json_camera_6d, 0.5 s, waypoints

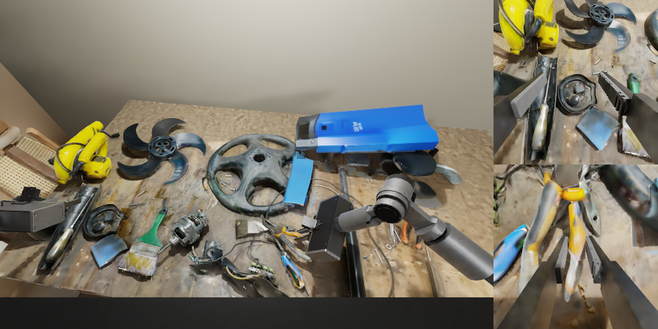R 160 215 711, -37 41 83, 40 -74 54, 19. L -492 99 633, 3 -6 100, 100 3 -3, 60. Base. Camera 731, -1 -66 -75
{"right": {"position": [0.160, 0.215, 0.711], "rotation": [-0.837, -0.535, -0.112, 0.401, -0.740, 0.541], "gripper": 0.019}, "left": {"position": [-0.492, 0.099, 0.633], "rotation": [0.025, -0.998, -0.066, 0.999, 0.027, -0.030], "gripper": 0.060}, "base": [0.000, 0.000, 0.000]}

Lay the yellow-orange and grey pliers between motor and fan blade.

{"right": {"position": [0.079, 0.138, 0.692], "rotation": [-0.836, -0.535, -0.119, 0.399, -0.742, 0.539], "gripper": 0.000}, "left": {"position": [-0.491, 0.099, 0.633], "rotation": [0.026, -0.997, -0.067, 0.999, 0.028, -0.030], "gripper": 0.060}, "base": [0.000, 0.000, 0.000]}
